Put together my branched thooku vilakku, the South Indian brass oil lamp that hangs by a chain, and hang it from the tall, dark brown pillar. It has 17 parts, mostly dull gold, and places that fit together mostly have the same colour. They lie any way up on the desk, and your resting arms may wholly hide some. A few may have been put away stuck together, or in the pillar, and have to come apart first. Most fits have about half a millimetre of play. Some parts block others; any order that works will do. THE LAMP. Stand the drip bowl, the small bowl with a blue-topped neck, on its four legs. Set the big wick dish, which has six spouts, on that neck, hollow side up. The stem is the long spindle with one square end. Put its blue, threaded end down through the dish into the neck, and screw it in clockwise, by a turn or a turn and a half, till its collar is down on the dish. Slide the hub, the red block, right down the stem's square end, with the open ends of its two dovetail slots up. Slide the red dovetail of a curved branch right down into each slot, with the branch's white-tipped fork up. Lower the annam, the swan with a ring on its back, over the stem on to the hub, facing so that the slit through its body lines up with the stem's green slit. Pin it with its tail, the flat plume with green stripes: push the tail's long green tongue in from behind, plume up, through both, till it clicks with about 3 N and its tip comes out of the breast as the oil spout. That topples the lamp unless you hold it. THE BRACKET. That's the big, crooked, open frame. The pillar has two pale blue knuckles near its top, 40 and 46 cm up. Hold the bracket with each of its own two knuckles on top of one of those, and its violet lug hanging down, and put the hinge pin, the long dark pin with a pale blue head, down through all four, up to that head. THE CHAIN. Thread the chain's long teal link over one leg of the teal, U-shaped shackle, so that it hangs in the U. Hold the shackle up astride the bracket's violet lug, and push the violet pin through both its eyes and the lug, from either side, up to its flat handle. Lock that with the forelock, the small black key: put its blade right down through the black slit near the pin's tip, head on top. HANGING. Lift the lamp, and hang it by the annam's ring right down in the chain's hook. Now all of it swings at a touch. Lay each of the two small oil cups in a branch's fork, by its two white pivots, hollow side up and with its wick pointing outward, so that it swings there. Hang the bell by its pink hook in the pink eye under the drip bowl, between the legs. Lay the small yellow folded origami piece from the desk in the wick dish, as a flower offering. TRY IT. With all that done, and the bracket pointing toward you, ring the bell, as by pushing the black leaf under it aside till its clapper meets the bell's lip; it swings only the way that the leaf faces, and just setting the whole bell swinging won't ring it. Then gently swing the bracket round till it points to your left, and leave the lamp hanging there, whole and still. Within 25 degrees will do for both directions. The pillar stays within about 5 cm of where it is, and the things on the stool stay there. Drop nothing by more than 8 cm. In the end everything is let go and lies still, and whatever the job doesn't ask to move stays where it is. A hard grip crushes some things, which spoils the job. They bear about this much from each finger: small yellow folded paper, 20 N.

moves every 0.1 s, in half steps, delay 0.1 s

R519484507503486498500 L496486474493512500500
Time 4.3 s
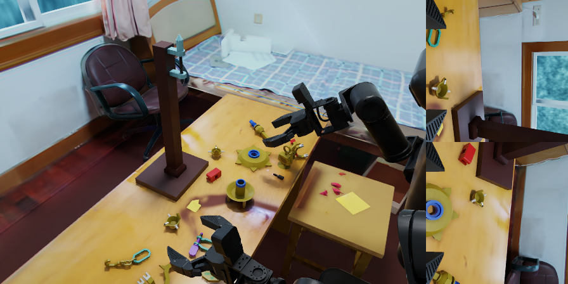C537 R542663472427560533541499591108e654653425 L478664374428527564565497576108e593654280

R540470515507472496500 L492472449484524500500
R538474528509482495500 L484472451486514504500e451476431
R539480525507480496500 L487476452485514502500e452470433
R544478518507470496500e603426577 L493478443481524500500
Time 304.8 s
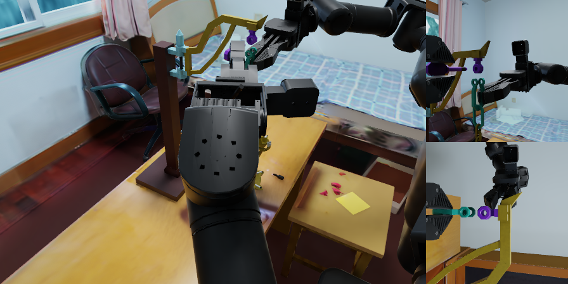C537 R521573419447518417416499554008e643573481 L511559400504500600499600500019e522589259

R499480498 L504500507
R500488500 L502500503
R501490502 L502500503
R500488500 L503500505
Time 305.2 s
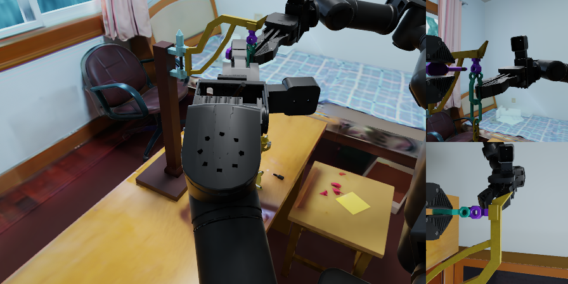C537 R521571419447518418416499554008e643572480 L512558401504500600499600500019e521589260

R500488500 L505500504
R500486500 L502502503
R500486500 L503502505500502500490
R500486500 L502502503
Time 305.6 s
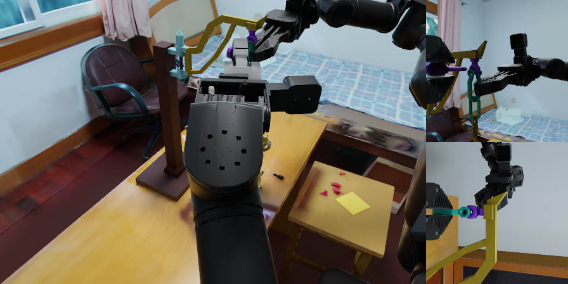C537 R521568419447518418416499554008e643571480 L513558401505499600499600501019e521589261

R500494500
hold
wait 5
L503500505
L506500510499498498490
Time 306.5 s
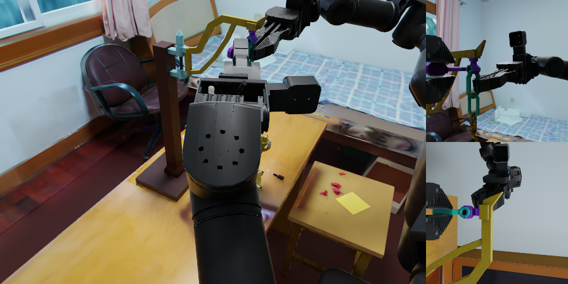C537 R521567419447518418416499554008e642571480 L513558402505499600499600501019e520590261

L509500511
L511498510
L509500511
L509500511
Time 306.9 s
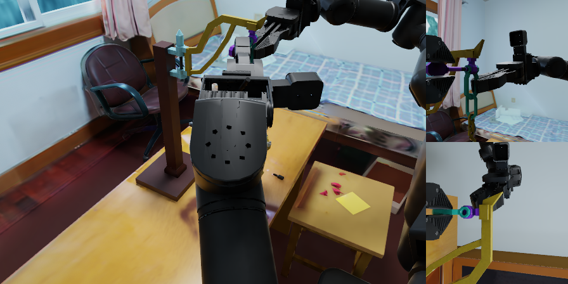C537 R521567419447518418416499554008e642571480 L514558404504500600500600500019e519590263

L509500511500502500505
L509500511
L509500511500500500508
L509500511
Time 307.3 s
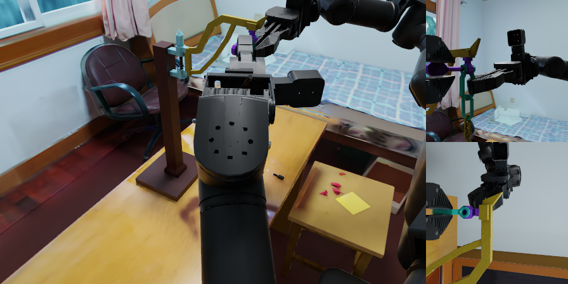C537 R521567419447518417416499554008e642571480 L515558406505500600500600500020e518591265

L510500513
L511500514
L512500516
L512500516
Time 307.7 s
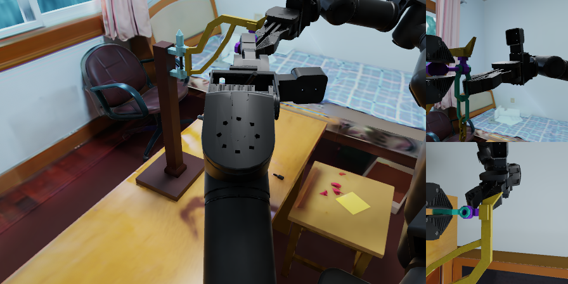C537 R521567419447518418416499554008e642571480 L517558409505500600500600500020e516592267

L508500509
L507500507
L509500511
L509500511
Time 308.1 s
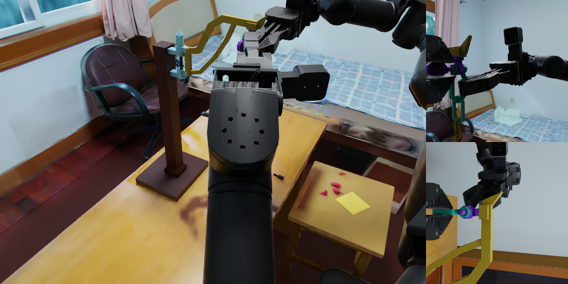C537 R521567419447518418416499554008e642571480 L518558411505500600500600500020e515592269

L509500511
L509500511
L508500509
L506500506
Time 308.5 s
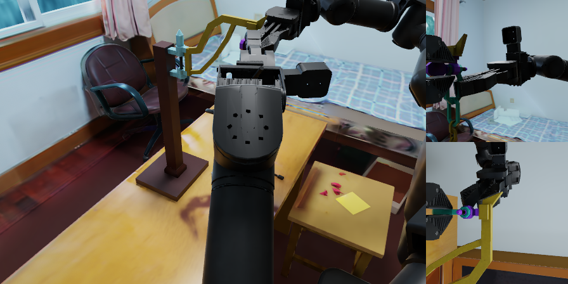C537 R521567420446518418416499554008e643571480 L519558413504500600500600500020e514593271

L507500503
L507500500
R502500496 L507500500
L507500500
L507500500
L505500501
L505500501
L507500500
L507500500
L505500501
L505500501
L505500501
R501500497498500501520 L505500501
R501500497498500501520 L505500501
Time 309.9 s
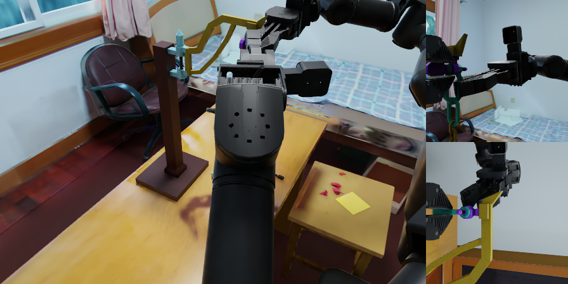C537 R521567419446518417416499554010e643571480 L520558413504500600500600500020e514593272

R499500503500500500517
R497500507500502500507
R498500504
hold
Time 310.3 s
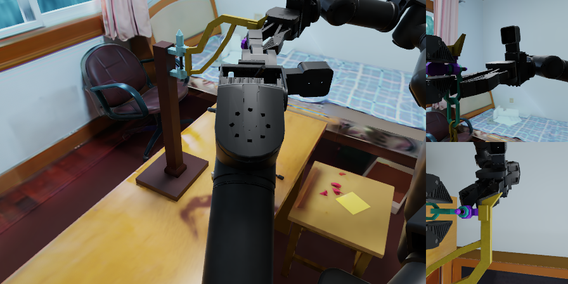C537 R521567419446518417416499554027e643571480 L520558413505500600500600500020e514593272

hold
hold
R510496517
R519494531
R513494525
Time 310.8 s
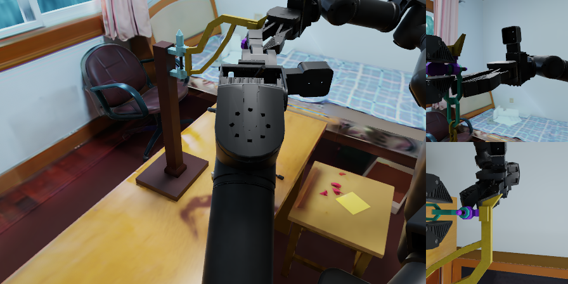C537 R523567422447518417416499554027e644571480 L520558413505500600500600500020e514593272

R510494520
R513496520
R512496523
R509496518
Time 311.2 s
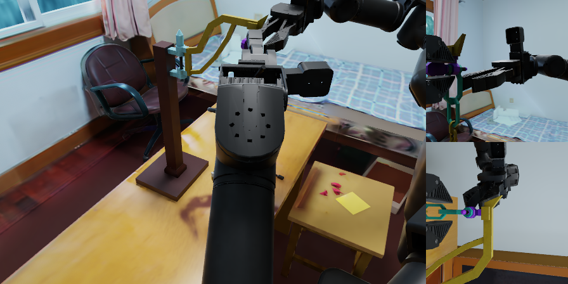C537 R525566425446518417416499554027e647572480 L520558413505500600500600500020e514593272

R508496516
R507498515
R507498515
R508496514
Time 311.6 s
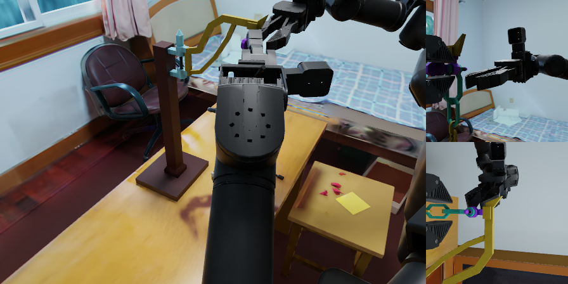C537 R527565428446518417416499554027e648572480 L520558413505500600500600500020e514593272

R507496512
R502498508
hold
hold
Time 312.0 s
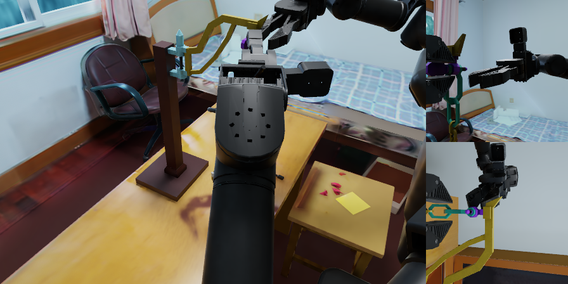C537 R528565430446518418416499554027e650572480 L520558413505500600500600500020e514593272

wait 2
R518526506510492501506
R535550511520486502506
R535554519520488502500
R535556516520488502507
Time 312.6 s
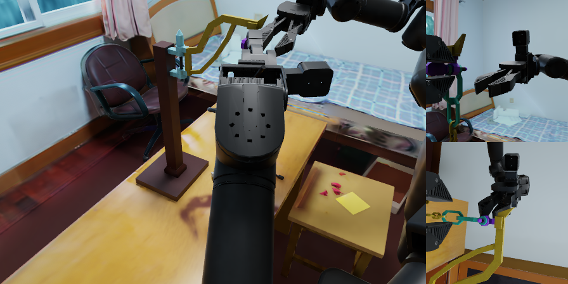C537 R534573432453528416412490546033e651573480 L520558413505500600500600500020e514593272

R540560515523486503506
R537558515520486502505
R536556513520486502508
R539560514520486502507
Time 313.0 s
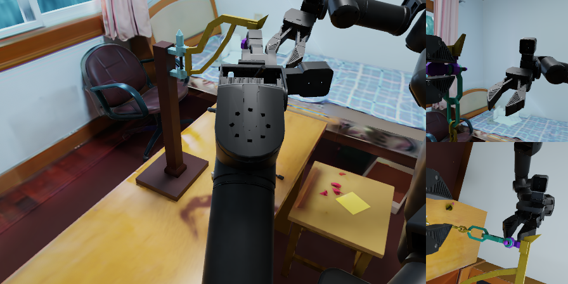C537 R542585435461541417408481534041e654575480 L520558413505500600500600500020e514593272

R537556515520486502500
R537558515520486502500
R539560514523484503500
R536556513520486502500
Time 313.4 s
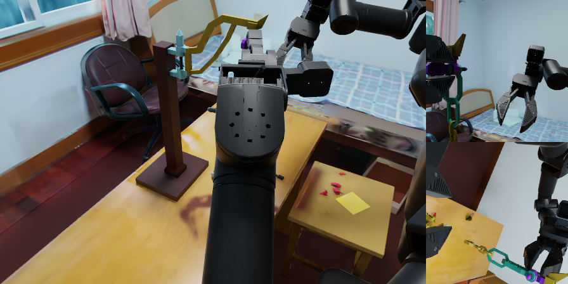C537 R549595438468552421406475521044e657576480 L520558413505500600500600500020e514593272

R532558511520486502500
R535564511523484503500
R531556509519486500500
R529556508520486502500
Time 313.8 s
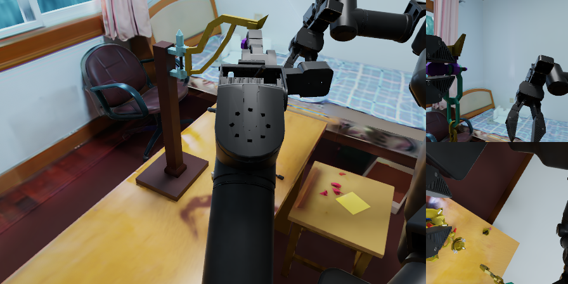C537 R556607441475565428405470505044e659578479 L520558413505500600500600500020e514593272

R529566508524484504500
R525556506519486500500
R522556505519486500500
R520564506525482503500
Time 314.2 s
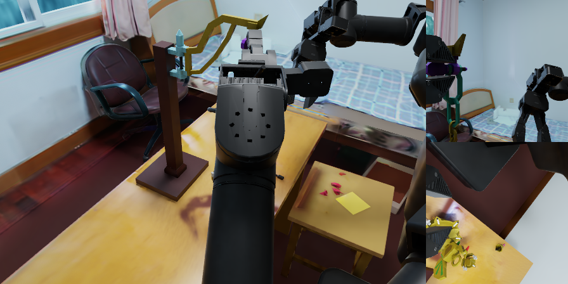C537 R561619444481576438406468489044e659579479 L520558413505500600500600500020e514593272

R517554501517486501500
R513554499517486501500
R513568502525482503500
R511554495517486501500
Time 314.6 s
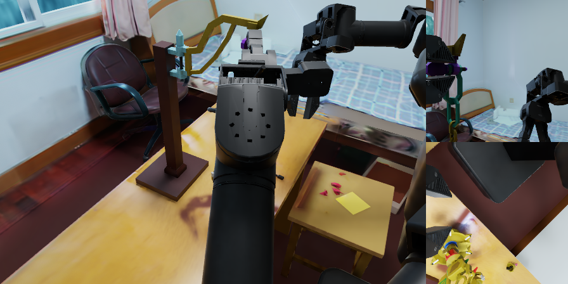C537 R563630445485584448408468476044e659580479 L520558413505500600500600500020e514593272

R509552495517486501500
R506566499525482503500
R506552494519484500500
R502554492517484501500
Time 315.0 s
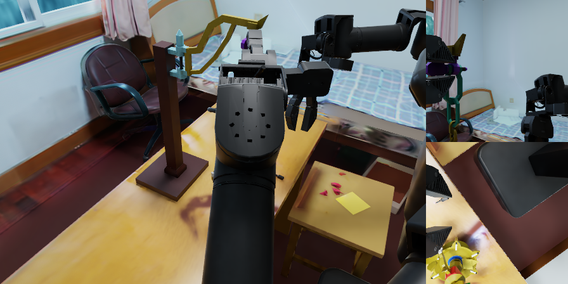C537 R564640446488591460412472463044e657581480 L520558413505500600500600500020e514593272

R498568497524482504500
R504554491517486501500
R501552490519486500505
R494566494525482503505
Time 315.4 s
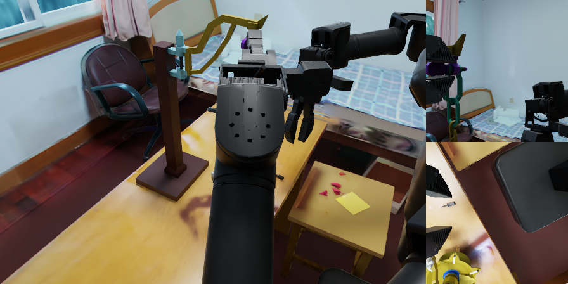C537 R563652447488596475417476450045e654582480 L520558413505500600500600500020e514593272

R500554488517484501500
R501552490516486500505
R497556495520486502500
R500556488517484501500
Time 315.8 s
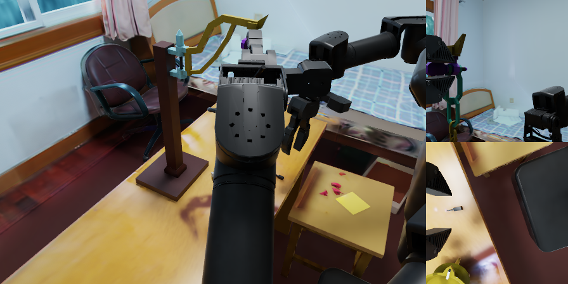C537 R562663447488599489423484438051e650583481 L520558413505500600500600500020e514593272

R503532489509490499500
R503526489506494499500
R500528496510492501500e490518499
R502530492509492499500e490518499
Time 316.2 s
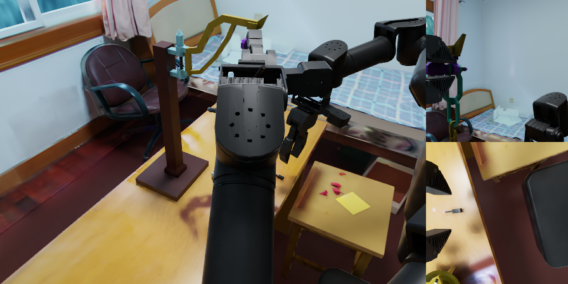C537 R561670446488599497428489432052e646585481 L520558413505500600500600500020e514593272

R501524490506494499500
R500520493504494500500
R503520493504494500500
R503518493504496500500
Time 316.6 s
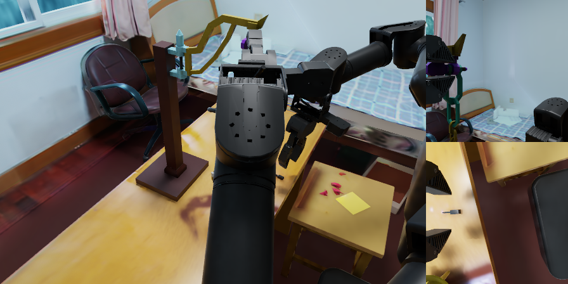C537 R561673446487599501430492429052e645587481 L520558413505500600500600500020e514593272

R502518492504496500500
R503516493504496500500
R503512493
R503506493
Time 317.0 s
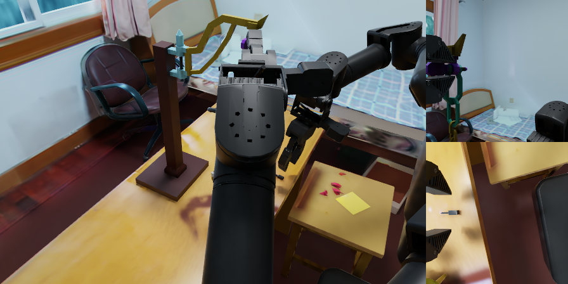C537 R560675446487599504431494428052e644588481 L520558413505500600500600500020e514593272

R504504495
R504504495
R502504496
R502504496
R502502496
hold
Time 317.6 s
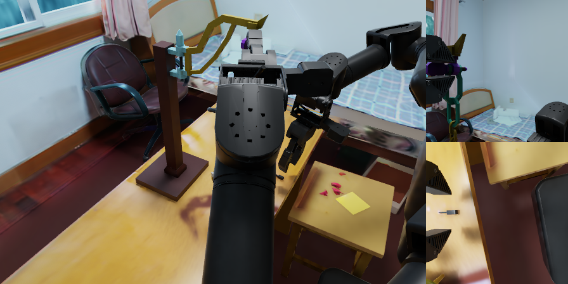C537 R561676445487599504432494427052e643588481 L520558413505500600500600500020e514593272

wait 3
R498514501500498500485
R497526502500496500485
R496536505500496500475
R495536503500498500482
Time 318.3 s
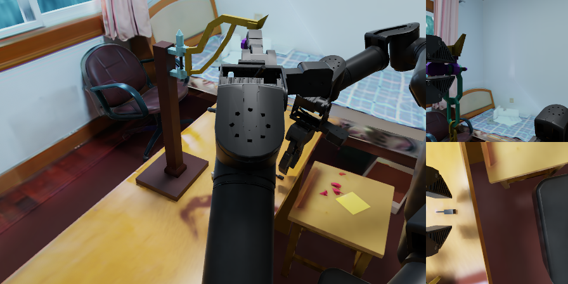C537 R560681446486599503433493426032e642589480 L520558413505500600500600500020e514593272

R499526503499498498488
R498520501499498498495
R498520504
R498520501
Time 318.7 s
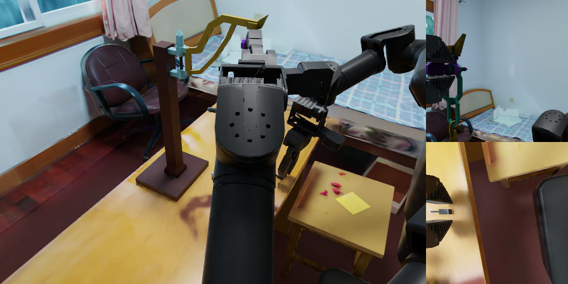C537 R559685446487599503434493425024e640591480 L520558413505500600500600500020e514593272

R499514503
R498512501
R497514502
R498516501
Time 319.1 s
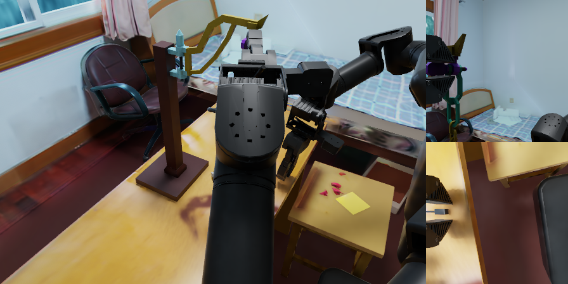C537 R559687446487599502434493425023e640592480 L520558413505500600500600500020e514593272

R499512503
R499508503502500499477
R499502503500500500477
R499500503500500500485
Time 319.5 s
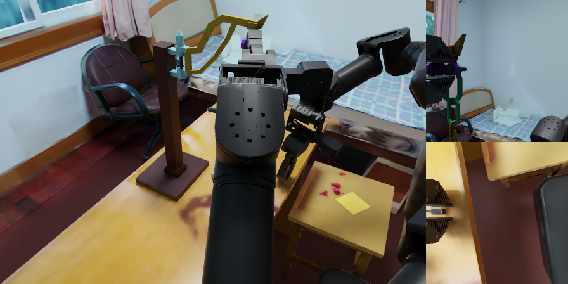C537 R559689446487599503434494425008e639592480 L520558413505500600500600500020e514593272

R499500503500500500493
R499500503500500500493
R499500503500500500493
hold
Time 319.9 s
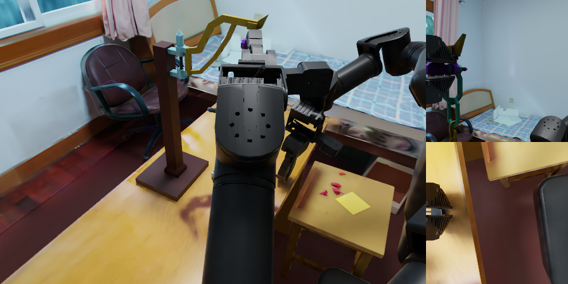C537 R559689446487599502434493425008e639592480 L520558413505500600500600500020e514593272

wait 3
R506462499
R511424498
R505396497489506502493
R505392497479514501493
